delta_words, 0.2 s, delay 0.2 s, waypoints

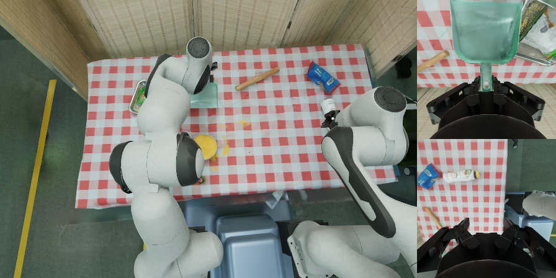R 400 870 260, -1 100 1, 6 1 -100, 85. L -27 1028 621, 1 94 33, -100 2 -4, 26. Camera 1175, 0 96 29, 100 0 0

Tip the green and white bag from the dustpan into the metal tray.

L right 40 near 50 tipaway 2 cw 1 tipleft 1 close 25
